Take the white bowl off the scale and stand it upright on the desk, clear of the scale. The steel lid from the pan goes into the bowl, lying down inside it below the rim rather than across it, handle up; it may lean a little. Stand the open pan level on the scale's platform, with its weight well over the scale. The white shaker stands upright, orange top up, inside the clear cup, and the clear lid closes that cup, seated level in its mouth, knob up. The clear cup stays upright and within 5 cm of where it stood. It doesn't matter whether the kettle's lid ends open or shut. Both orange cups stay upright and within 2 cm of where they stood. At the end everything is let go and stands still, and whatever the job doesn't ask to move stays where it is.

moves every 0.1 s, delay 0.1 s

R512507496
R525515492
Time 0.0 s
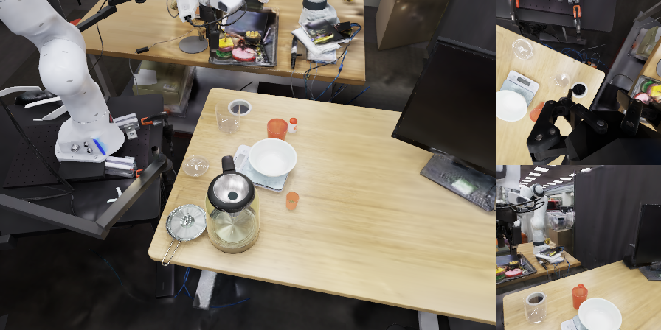C553 R468676505489599504480493598089e376563458

R545527485500500499500
R562536479499500499500
R573542477498500498500
R579545477498500498500
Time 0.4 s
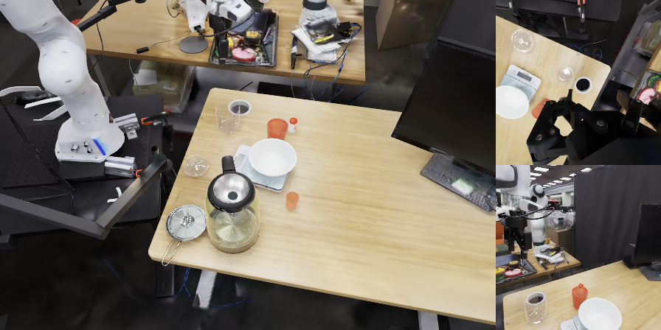C553 R481684500492600505482494598089e386564459

R580546479498500498495
R579545479498500498495
R579543479497500498479
R579542479497500498484
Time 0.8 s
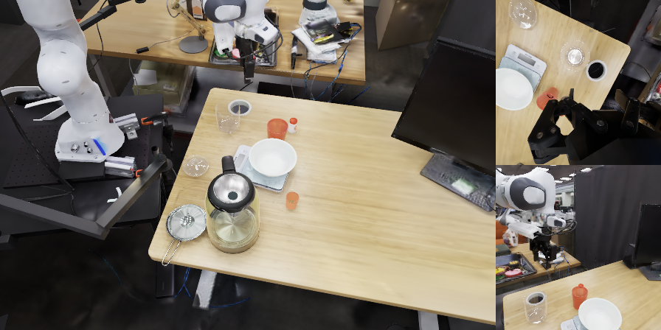C553 R502698492494600503484496599083e407570462

R579541479498500497471
R579542479498499497486
R576543477498499497486
R573543476497499497500
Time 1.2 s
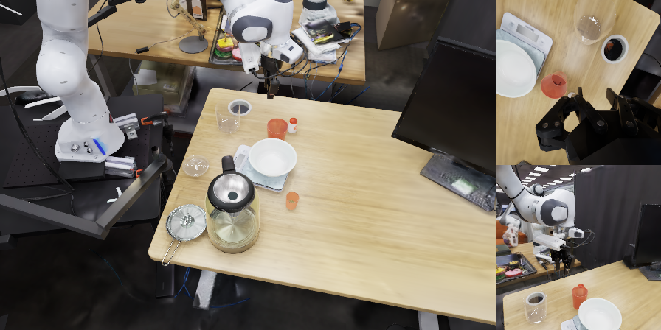C553 R520708486497600502485497599054e423580463

R561538478498499497500
R550533480498499498500
R537524485
R528516488
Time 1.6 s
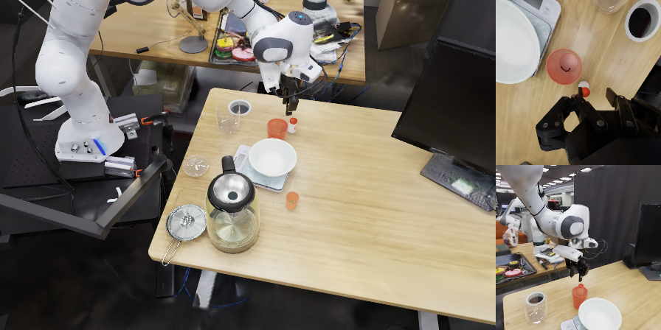C553 R535721479499600501486499599053e436591463

R519507493
R512501496
R508498497
R506496498
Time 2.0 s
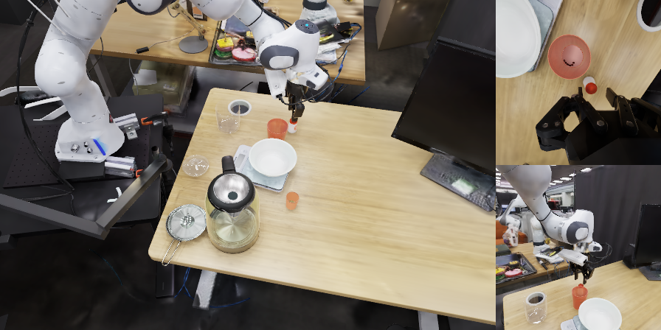C553 R539724477499600501486499599053e440596463

R505497498
R505497497
R504498498
R502499498
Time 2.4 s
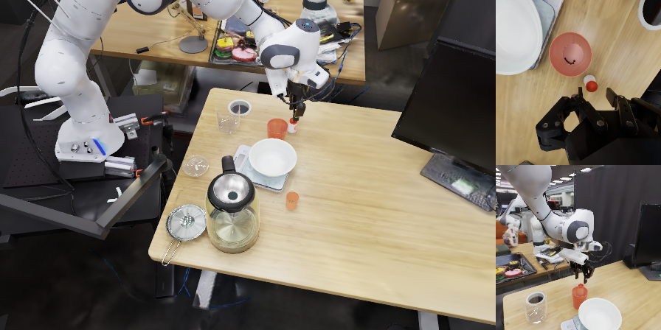C553 R541724477500600500485500599053e440596463

hold
hold
hold
hold
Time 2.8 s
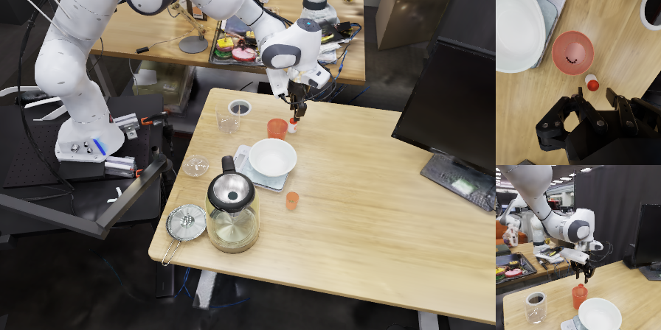C553 R541724476500600499484501599053e440596463

hold
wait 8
R500507501
R500514503
R500519503
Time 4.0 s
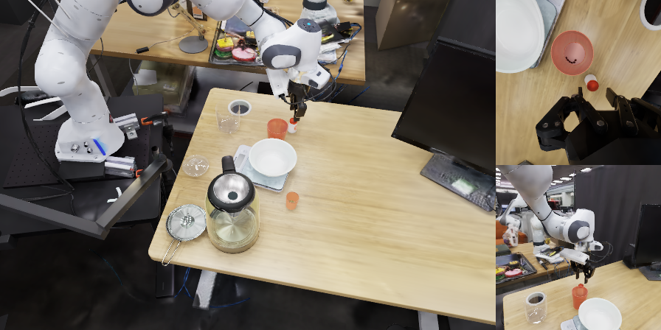C553 R540724477499600500484500599053e441597463

R501522503
R504520502
R505516502
R506510501
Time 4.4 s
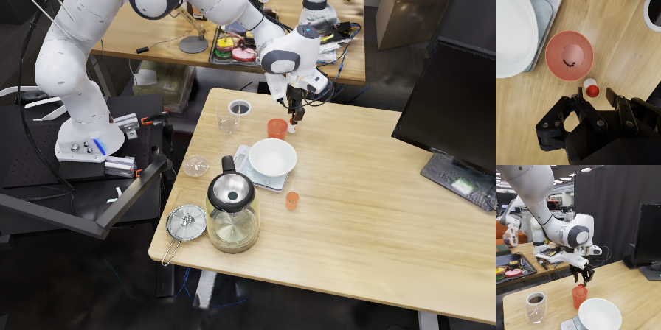C553 R539730477498600500484500599053e442599463

R505506501
R505503501
R505502501
R504502501
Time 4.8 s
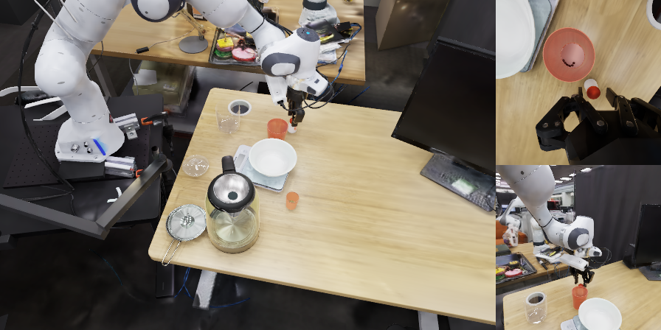C553 R540731477498600500484500599053e443600463

R504502501
R503502501
R502502501
hold
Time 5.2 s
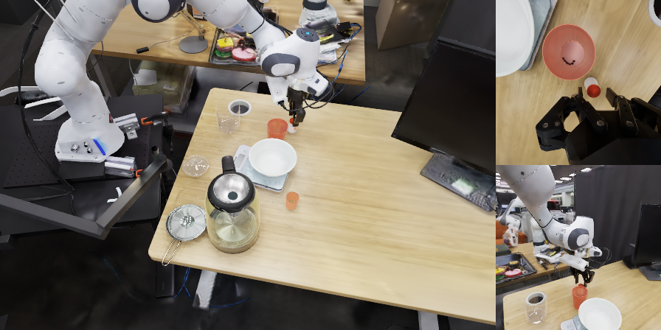C553 R541731477499600500484500599053e443601463

hold
hold
hold
hold
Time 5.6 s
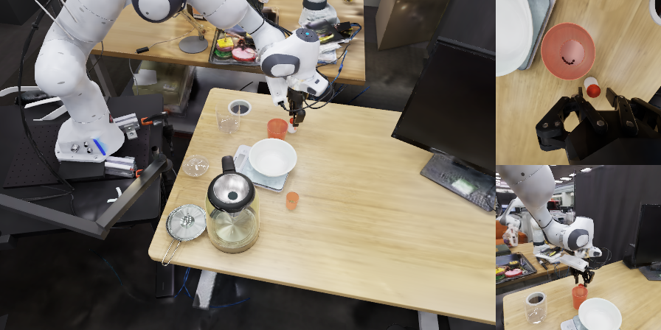C553 R541732478499600500484500599053e443601463

hold
hold
hold
R499500499500501500460
R499500499500501500460
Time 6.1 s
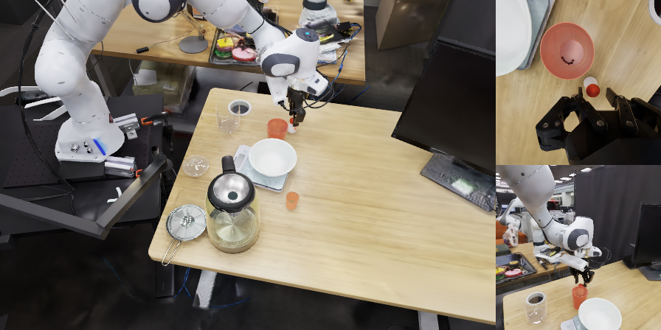C553 R541732478499600500484500599052e443601463

R499500499500500500460
R499500499500500500465
R499500499500500500472
R499500499500500500472
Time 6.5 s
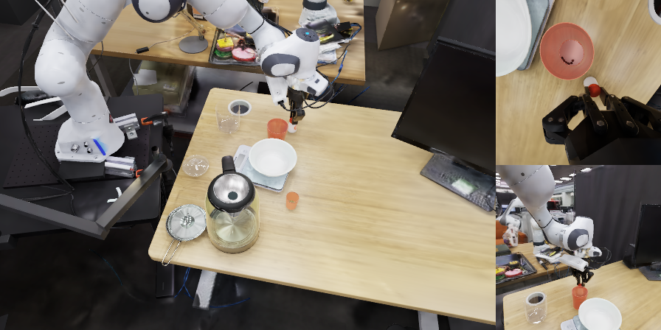C553 R541732478499600500485500599028e443601463

R499500499500500500472
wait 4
R496485501
R492470503
R478450508
R461433514
R442425513
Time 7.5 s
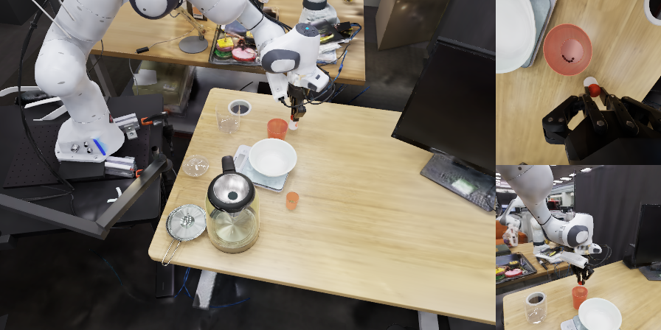C553 R541726479501600500485500599028e440597463

R428424511
R417431506
R411439501
R405451499
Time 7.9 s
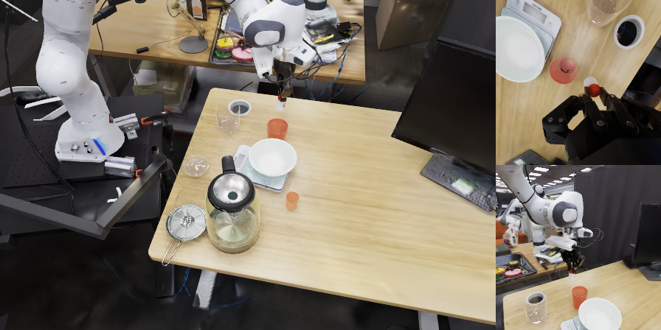C553 R524704482501600500484501599028e422579463

R402460498
R402478499
R404493500
R421508502
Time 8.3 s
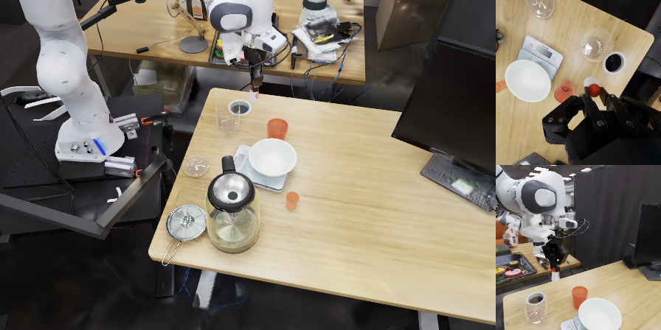C553 R498696481499600499484501599028e402568460

R437518503
R457519504
R472517504
R484509505
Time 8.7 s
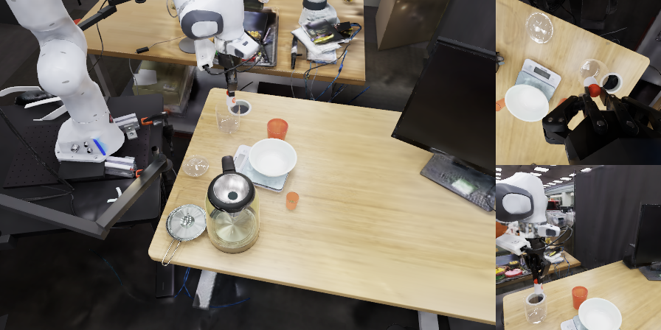C553 R483702480499600498484502599028e393565459

R491501506
R495497507
R497496508
R497496508
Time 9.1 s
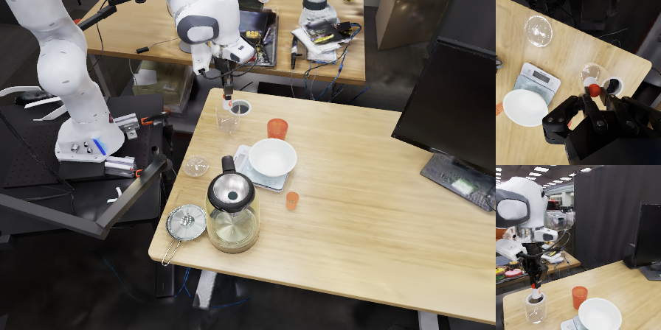C553 R482704480499600498484502599028e393565459

R496496508
R496496507
R497496504
R498496501
R498498498
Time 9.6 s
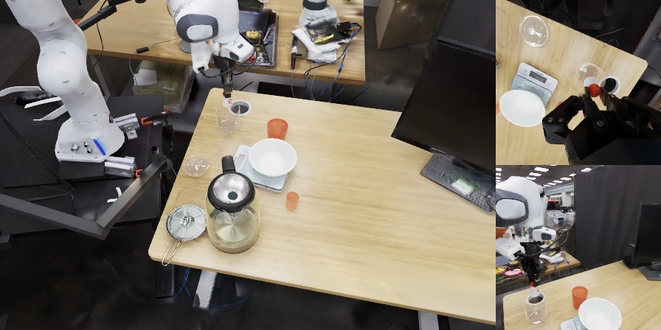C553 R481703483500600500485500599028e392565459

R498499497
R498500498
hold
hold
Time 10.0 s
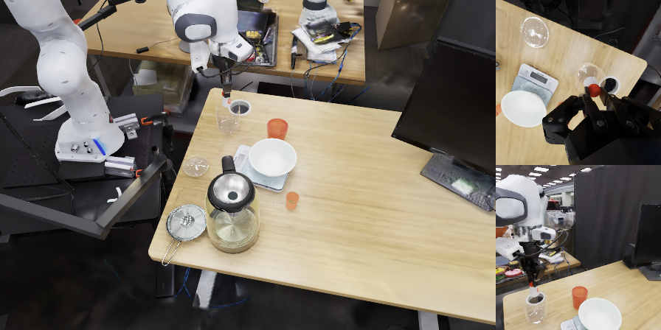C553 R481702482500600500485500599028e391565459

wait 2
R501510501
R501520501
R502533502
R503544502
R504550502
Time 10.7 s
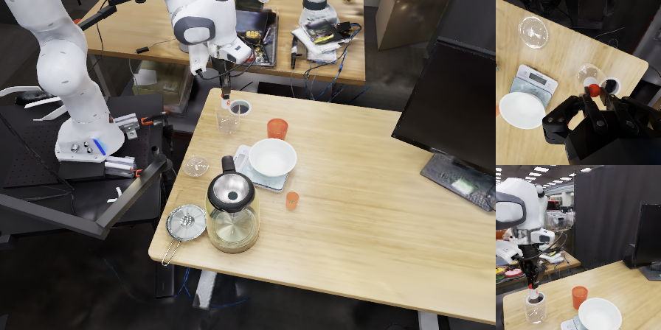C553 R480707482501600500485500599028e394565459

R504552502
R505548502
R505543502
R506535503
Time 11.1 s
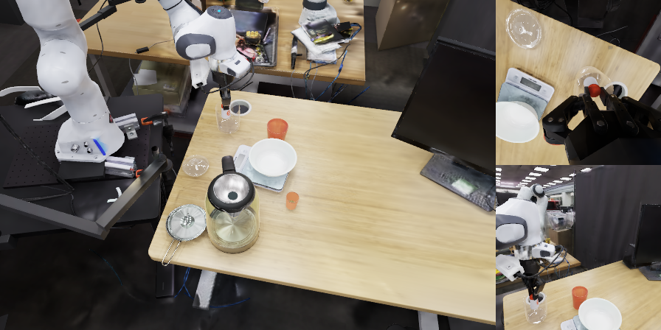C553 R479719482500600500485500599028e403568461

R507528503
R508522503
R508519503
R508515503
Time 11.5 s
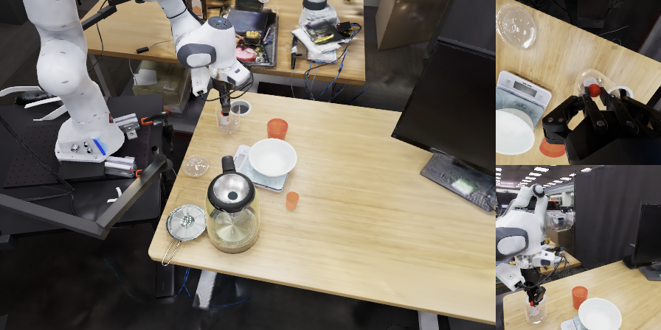C553 R479725482500600500485500599028e409571462

R507513503
R507512503
R507511503
R507510503499499500514
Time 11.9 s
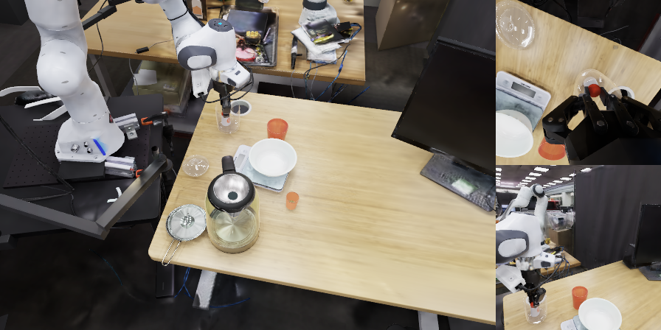C553 R479726482500600500485500599028e410571463

R507510503499499500508
R507510503499499500508
R506509503
R504508502
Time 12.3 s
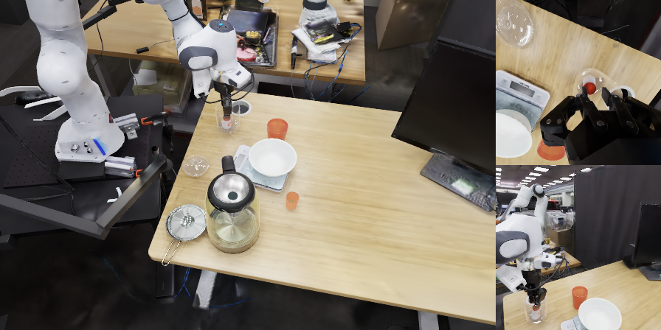C553 R480727482500600500485499599036e411572463

R502505500
R501501498
R499500497
R499499497
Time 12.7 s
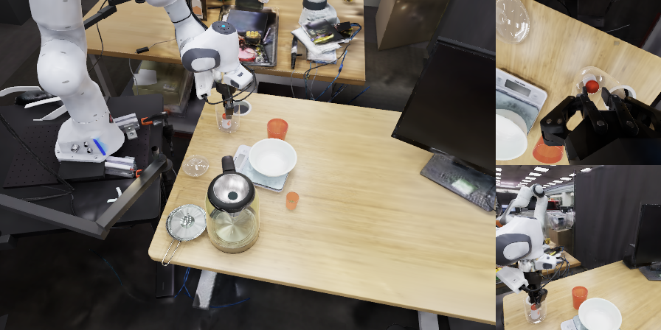C553 R481729483499600500484500599036e414573464

R500498497
R500497498
R499497499
R499497499
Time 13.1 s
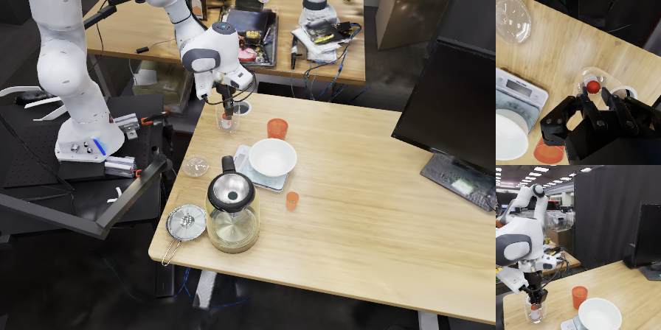C553 R481729482500600499485500599036e414574464

R499497499
R499497499
R499497500
R499497500
R499497500
R499498500
R498498499
R498499499
R497500499
R497500499
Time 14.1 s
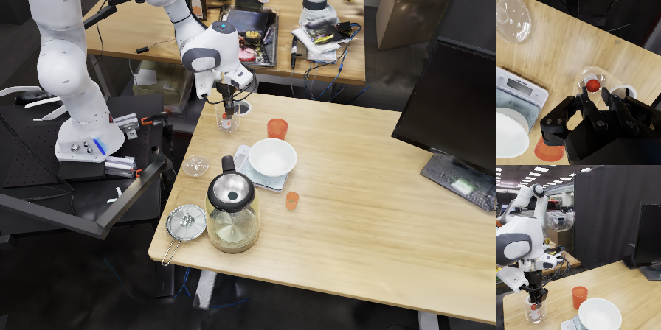C553 R482728483500600500485500599036e414573464

R497500499
hold
hold
hold
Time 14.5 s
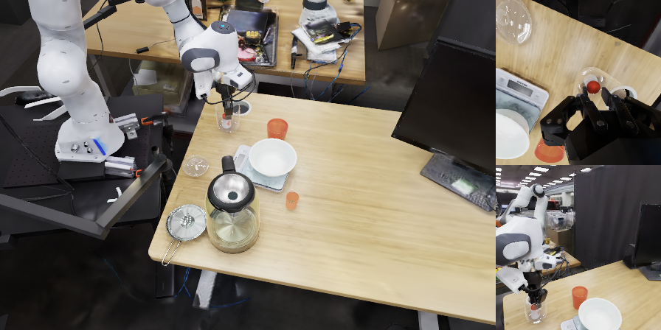C553 R481729482500600499485501599036e413573464

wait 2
R500486500
R499471500
R491449495500499499500
R484432490
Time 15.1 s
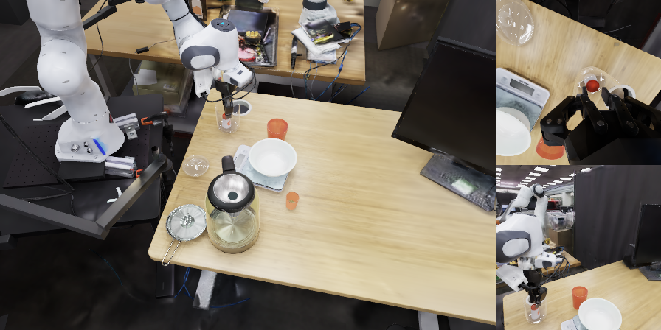C553 R481724482499600499485501599036e407570462

R471442469
R461457451502498498500
R457488435502498498507
R457512429503499499507
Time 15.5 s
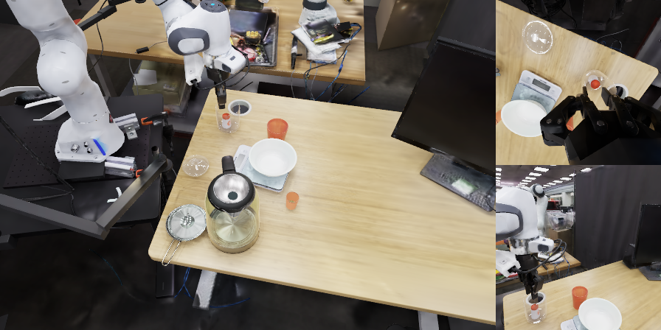C553 R474709474501600499484501599036e392565458

R463530431503500500515
R469539435503501500508
R475542440502501500508
R479544442500501501500
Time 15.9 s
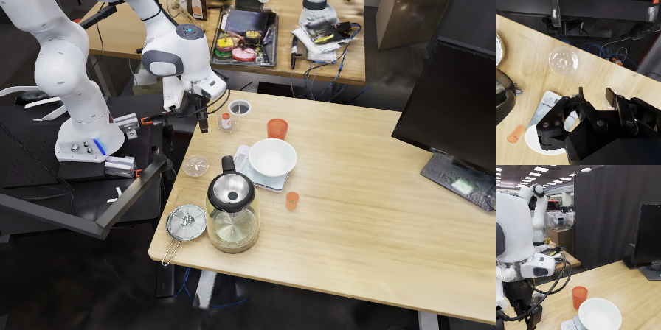C553 R461716452501600500484500599051e386564453

R485540450
R489536457
R494529467
R497523474
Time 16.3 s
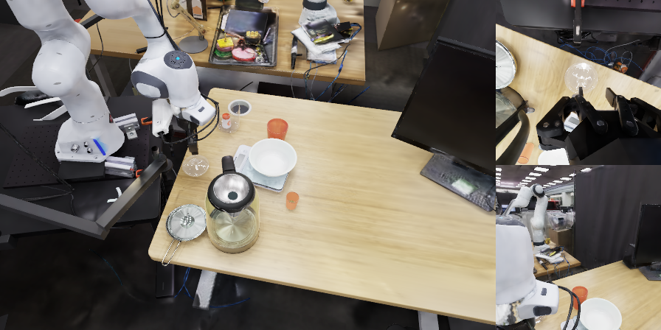C553 R453726437500600501485499599052e395565451

R502515483
R505510490
R508507495
R509505497
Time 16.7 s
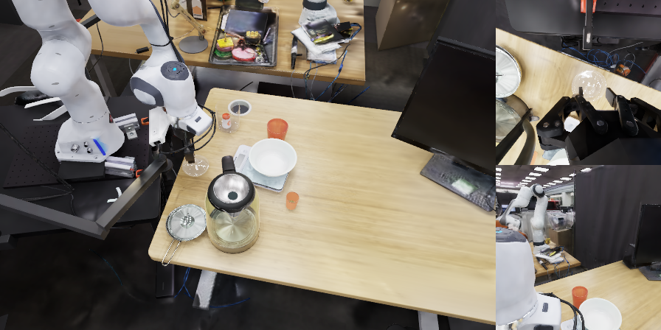C553 R452729434499600500485500599052e399566451

R509505497
R509505496
R507506496
R505506496
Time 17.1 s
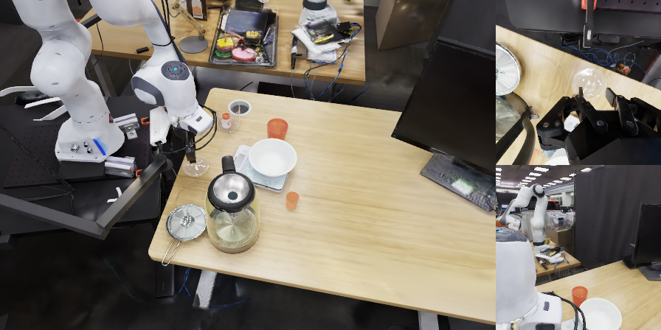C553 R453729434500600500484500599052e400567451

R502505497
R501503498
hold
R500498501
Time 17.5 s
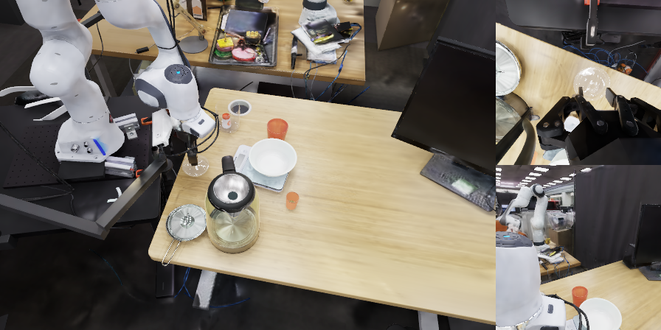C553 R454731433499600500484500599052e403568451

R499497501
R499497501
R499497501
R499497501
R499497501
R499497501
R499497501
R499497501
R499497501
R498498501
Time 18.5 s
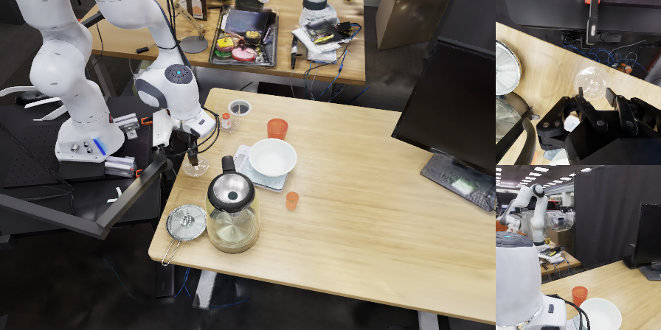C553 R454730433500600500484500599052e403568451

R497499501
R497500501
R498500501
hold
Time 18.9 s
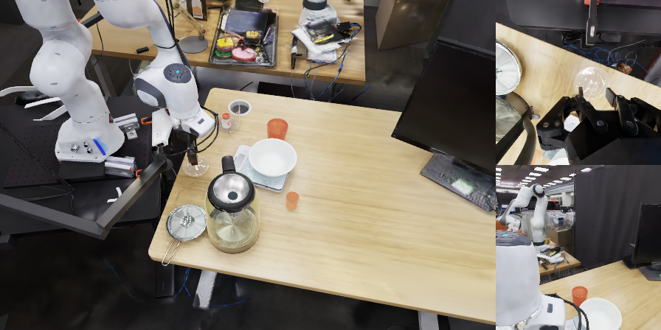C553 R454730433500600500484500599052e403567451

hold
hold
R501507501
R501513502
R502519502
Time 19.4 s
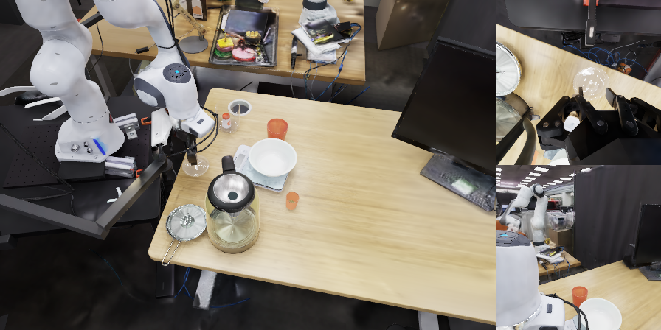C553 R454730434500600501485499599052e403568451

R502524499
R502525497
R503524496
R505520496
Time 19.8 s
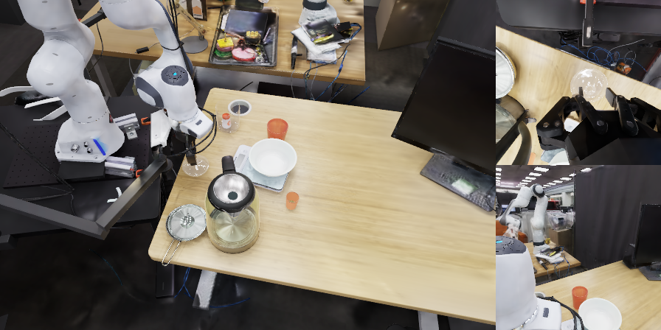C553 R452733435501600501485499599052e406569451

R507516497
R507513498
R507511498
R506510498
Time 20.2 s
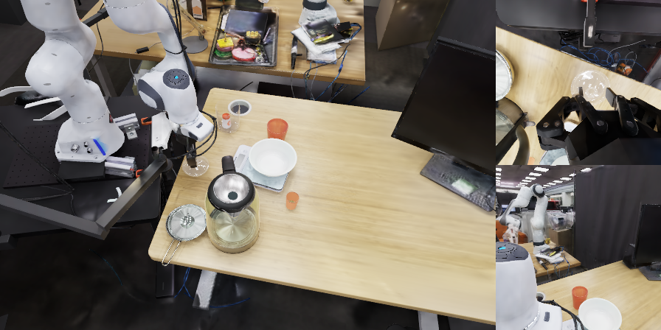C553 R453735434500600501485499599052e410570450

R506510498
R504510498
R503509499
R501506499
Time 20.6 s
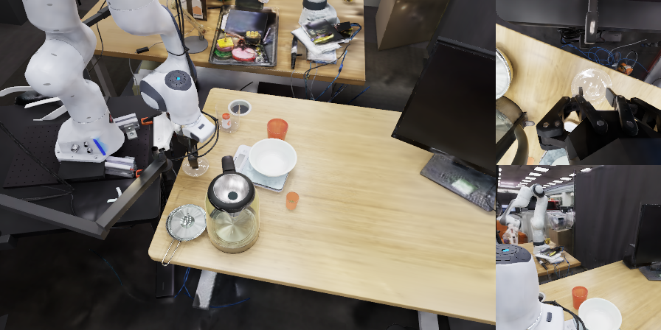C553 R454737434500600500485500599052e412572450

R501502499
hold
R500497500
R499496500
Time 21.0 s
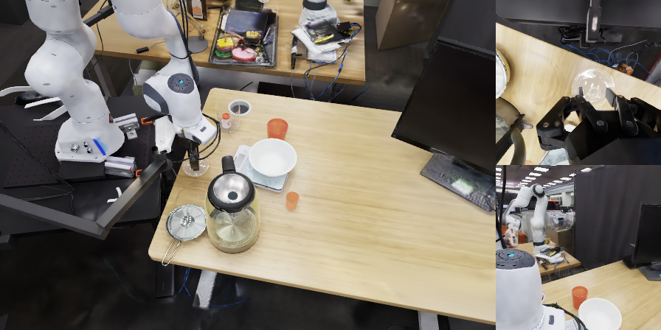C553 R454738434499600500485500599052e414573449

R499496500
R499496500
R499496500
R499496500
R499496500
R498496500
R498497501
R497498501
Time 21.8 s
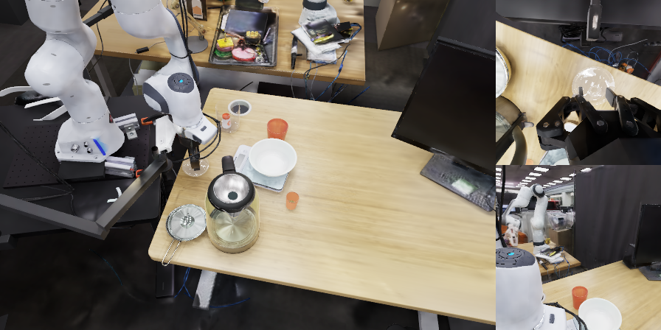C553 R455738434500600500485500599052e414573449

R496499501
R497500501
hold
hold
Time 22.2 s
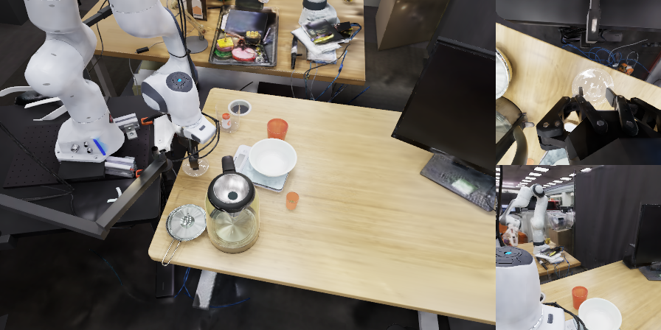C553 R454737434500600500485500599052e413572450

hold
hold
R501501500500500500460
R501501500500500500460
R501501500500500500460
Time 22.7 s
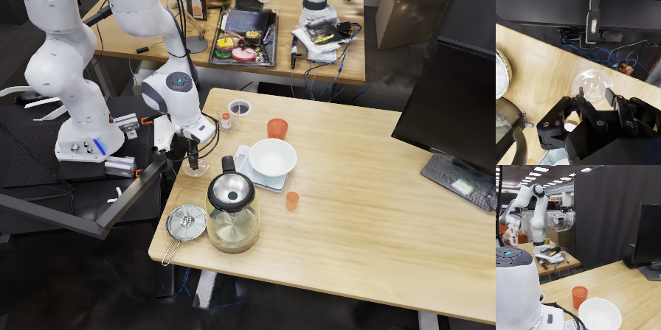C553 R454737434500600500485500599033e413572450

R501501500500500500467
R501501500500500500473
R501501500500500500473
R501501500500500500473
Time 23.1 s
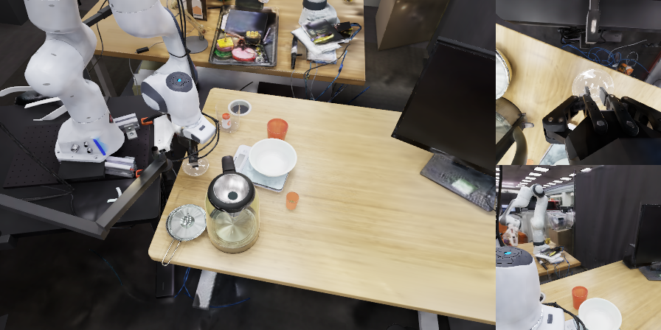C553 R454737434500600500485500599027e412572450

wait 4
R503489503
R504478505500501500490
R510462516500504500490
R517449527500507499490
R521438542500510498490
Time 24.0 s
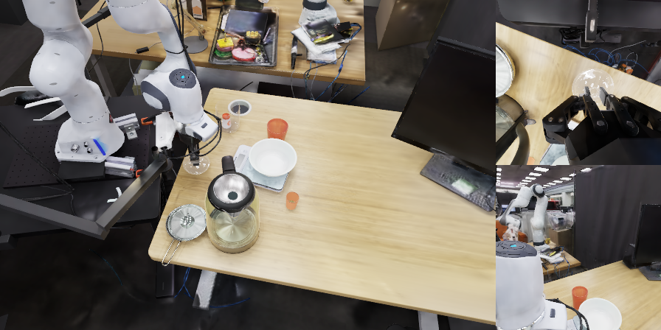C553 R456733435498600499486501599027e408570452

R522432550501511498490
R523432554501512498490
R526435553500512498490
R530444556499512498490
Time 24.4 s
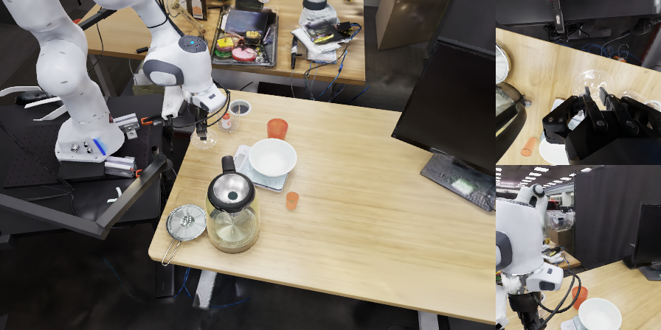C553 R464713452499600502499498600027e388564452

R533453559498513499490
R535474561497513500490
R537492561497513500490
R532510551498511501490
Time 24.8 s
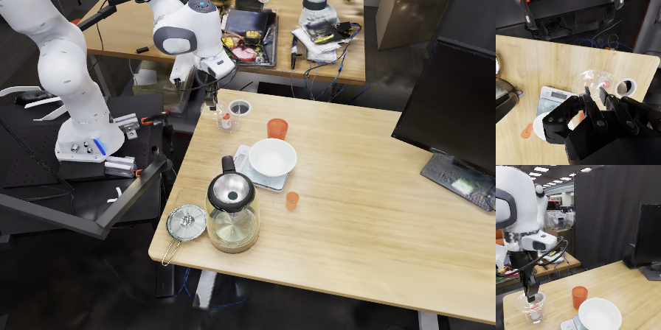C553 R473701471501600501511498599027e382563454

R528523540498509502490
R523528526499507502490
R520527518499505501490
R516519511500504500490
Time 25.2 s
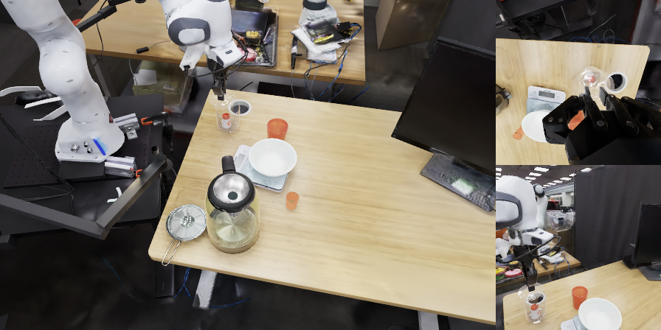C553 R478706481500600500517500599027e390564458

R512511507500503500490
R509505506
R508501505
R507501505
